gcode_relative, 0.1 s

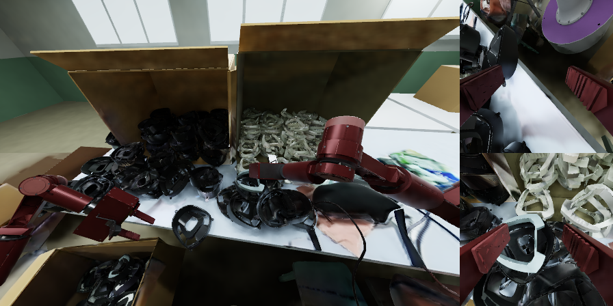R 650 -120 911, 64 16 -75, 8 -99 -15, 63. L 476 319 808, -12 -68 -73, -45 69 -57, 76. Base. Camera 320 0 1306, 74 2 -67, 1 -100 -2

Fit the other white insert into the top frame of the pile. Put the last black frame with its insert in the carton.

T1 G91 G1 X0.0 Y0.0 Z0.0 A0.0 B0.0 C0.0 S63.9
T2 G91 G1 X9.4 Y-16.8 Z3.5 A2.2 B-3.2 C-7.6 S75.8
